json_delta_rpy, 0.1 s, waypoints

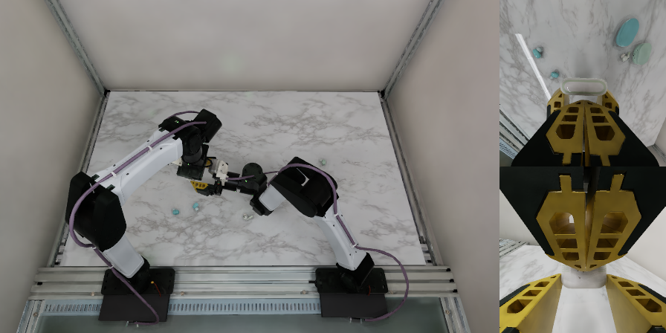R 300 154 116, 21 98 8, 96 -22 19, 58. L 294 149 148, 20 7 -98, 96 -20 18, 0. Camera -164 1 956, 50 -1 -86, -1 -100 1

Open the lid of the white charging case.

{"right": {"position": {"x": 0.1, "y": -0.1, "z": 0.0}, "rotation": {"roll": 0.0, "pitch": -0.1, "yaw": -0.1}, "grip": 0.50}, "left": {"position": {"x": 0.7, "y": 0.0, "z": -9.9}, "rotation": {"roll": -1.5, "pitch": 0.3, "yaw": -0.6}}}
